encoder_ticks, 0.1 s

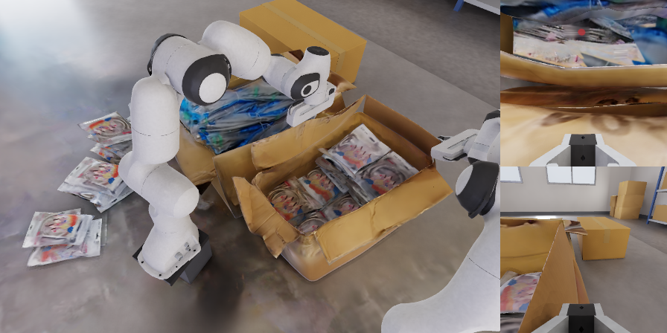R joints 4 40 -3 -92 90 127 -79, 751 -255 405, 43 79 -43, 88 -48 0, 0. L joints -4 15 -15 -117 0 131 -45, 552 178 429, -3 -6 -100, 94 -34 -1, 0. Camera -297 -109 1257, 52 34 -78, 54 -84 0
2091,2499,2012,1002,3070,3496,1148,0,2001,2215,1872,718,2047,3534,1541,0

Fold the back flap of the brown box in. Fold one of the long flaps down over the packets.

2158,2418,2005,877,3045,3620,1183,0,1969,2227,1858,716,2057,3552,1487,0
